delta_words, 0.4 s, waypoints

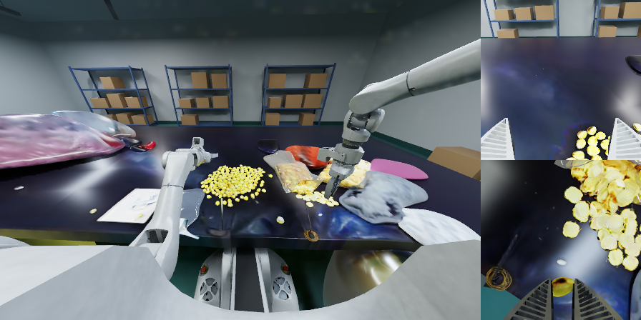R 397 429 457, 0 100 1, 84 0 55, 24. L -212 377 763, 0 40 92, 100 1 -1, 119. Base. Camera 566, 0 48 88, 100 1 0

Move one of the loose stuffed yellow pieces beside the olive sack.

R right 74 down 39 near 19 cw 3 close 2 L right 0 B500500500
